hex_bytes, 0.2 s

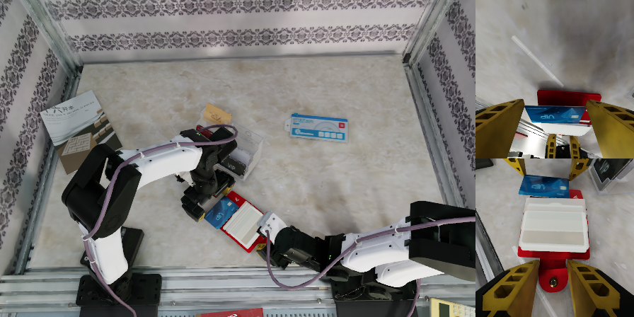R 42 926 276, -58 69 43, 61 1 79, 37. L -100 905 370, 7 99 -16, 65 7 75, 84. Camera 942, -3 87 49, 100 4 0

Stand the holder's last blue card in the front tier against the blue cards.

800800800800800800B098008008008008147F422D
